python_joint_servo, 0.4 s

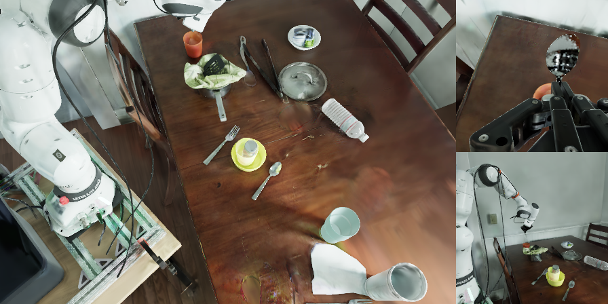R joints 5 18 6 -115 59 137 70, 626 226 234, 17 64 -75, 98 -21 3, 6. Camera 46 -565 1088, 31 31 -90, 72 -70 0
arm.servo_j([0.089, 0.310, 0.106, -2.011, 1.023, 2.396, 1.222])
arm.gripper.move(0.006)

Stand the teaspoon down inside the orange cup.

arm.servo_j([0.098, 0.425, 0.137, -1.942, 1.124, 2.471, 1.210])
arm.gripper.move(0.000)
